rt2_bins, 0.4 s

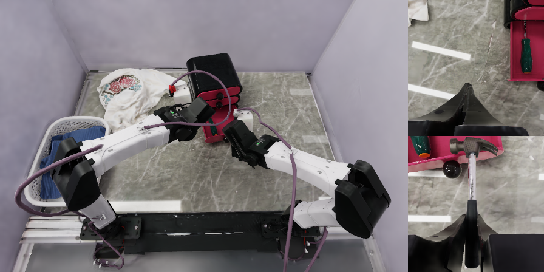R 269 -143 103, 68 -2 -74, 5 -100 8, 16. L 314 69 185, 74 18 -65, 23 -97 -1, 0. Camera -123 9 860, 50 -2 -86, -2 -100 2

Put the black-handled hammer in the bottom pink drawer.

0 149 122 126 128 134 137 255 128 128 128 128 128 128 255
